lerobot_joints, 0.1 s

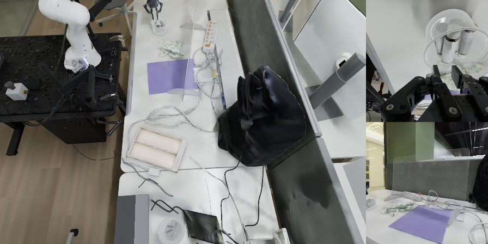R joints 66 35 -18 -108 -18 118 146, 417 334 108, 8 -56 -83, 100 7 5, 28. Camera 522 -1002 1092, 3 46 -89, 100 -6 1
{"j1.pos": 65.6, "j2.pos": 35.1, "j3.pos": -17.9, "j4.pos": -107.8, "j5.pos": -17.5, "j6.pos": 117.6, "j7.pos": 146.5, "grip.pos": 32}

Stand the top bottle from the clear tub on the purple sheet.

{"j1.pos": 66.7, "j2.pos": 38.4, "j3.pos": -19.1, "j4.pos": -103.9, "j5.pos": -17.2, "j6.pos": 114.9, "j7.pos": 148.1, "grip.pos": 31}
